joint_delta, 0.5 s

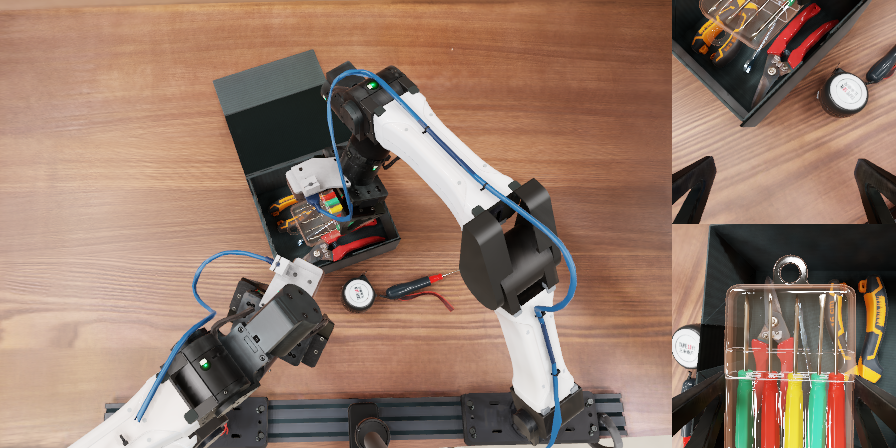R joints 32 133 116 -81 -27 -81, 313 42 92, -34 33 -88, 89 40 -20, 77. L joints -51 47 33 -46 -13 -21, 158 107 118, 48 -26 -84, -47 -88 0, 92. Camera 30 57 935, 29 -2 -96, -2 -100 1

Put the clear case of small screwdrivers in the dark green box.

R509484373617503508459
